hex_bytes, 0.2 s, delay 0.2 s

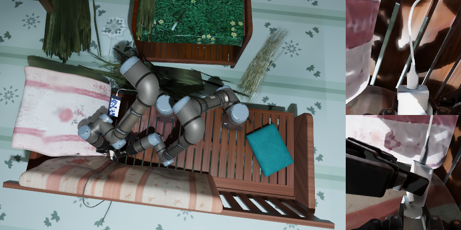R -375 1650 142, -86 36 -36, 33 93 13, 27. L -400 1654 179, 32 91 -27, 93 -25 25, 38. Camera 1750, 0 97 25, 100 0 0

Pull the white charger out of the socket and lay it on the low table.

7FB7FE800800800800FFF82C7FE7F1800800800FFD
